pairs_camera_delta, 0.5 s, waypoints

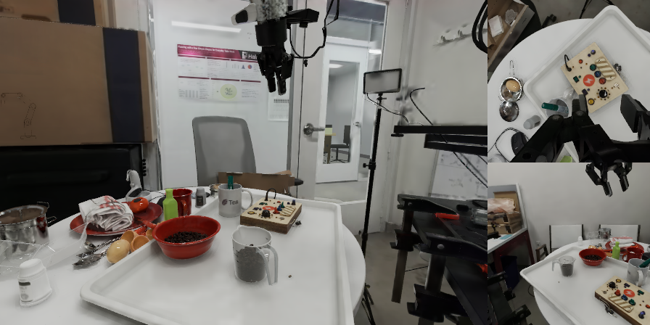R 90 -200 644, 18 83 53, 48 40 -78, 38. Camera 322, 1 -98 -18

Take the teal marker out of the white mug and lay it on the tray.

position x=-83 y=+136 z=+72 rotation rx=+12.5 ry=-29.3 rz=-23.0 grip=+1
